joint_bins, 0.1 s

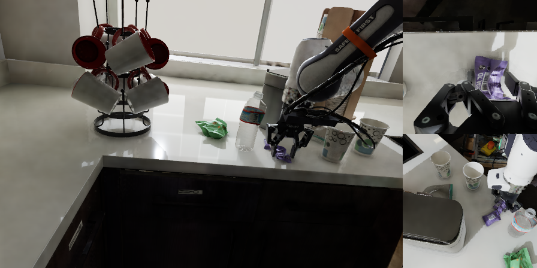R joints -12 2 2 -146 -3 150 37, 454 -77 13, 1 -2 -100, 70 72 -1, 58. Camera 150 646 385, 61 -67 -41, -70 -70 11

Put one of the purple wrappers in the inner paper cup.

128 128 128 128 128 129 129 166
